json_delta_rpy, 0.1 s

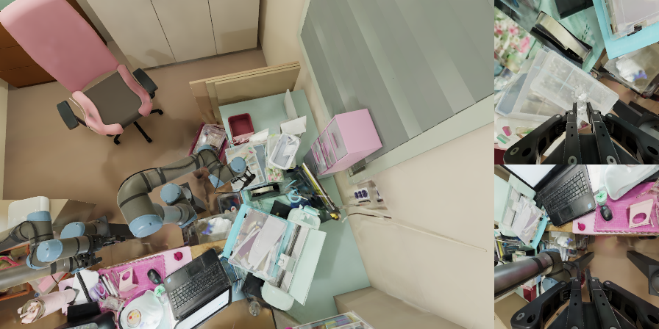R 165 24 347, 9 41 -91, -8 -90 -42, 12. L 60 683 151, 0 0 -100, 42 -91 0, 22. Camera 366 594 1547, -25 11 -96, 39 92 1

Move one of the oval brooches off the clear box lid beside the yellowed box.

{"right": {"grip": 0.13}, "left": {"position": {"x": -0.4, "y": 0.1, "z": 1.7}, "rotation": {"roll": -0.1, "pitch": 0.0, "yaw": 0.0}, "grip": 0.12}}
